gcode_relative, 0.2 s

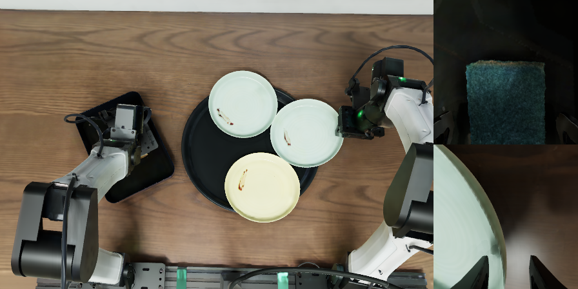R 361 -282 62, 5 15 -99, -1 -99 -15, 30. L 333 266 27, 41 22 -88, 47 -88 0, 76. Camera 31 22 915, 32 2 -95, 3 -100 -1

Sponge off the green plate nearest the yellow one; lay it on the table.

T1 G91 G1 X0.0 Y0.0 Z0.0 A0.0 B0.0 C0.0 S0.0
T2 G91 G1 X0.0 Y-0.3 Z-0.1 A-0.1 B-0.1 C-0.1 S36.4
